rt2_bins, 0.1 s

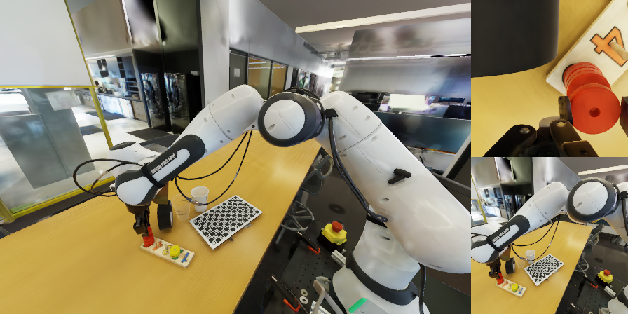R 644 349 87, 0 0 -100, -88 48 0, 36. Camera 108 450 609, 60 -67 -43, -74 -68 3

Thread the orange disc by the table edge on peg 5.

0 128 128 128 128 128 128 255
